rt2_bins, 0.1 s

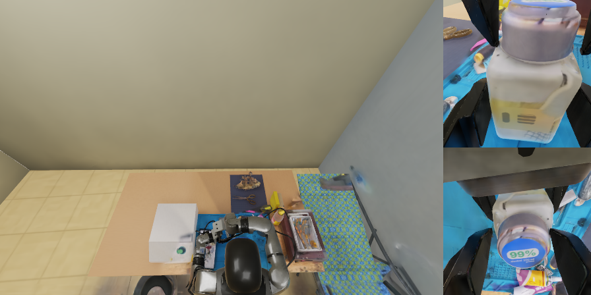R 242 31 94, -1 -2 -100, 99 17 -1, 49. L 245 33 49, 31 -94 -17, -95 -31 0, 54. Camera -54 64 1114, 66 2 -75, 1 -100 -1

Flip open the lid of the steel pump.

0 129 127 133 138 133 128 103 128 128 128 128 128 128 212
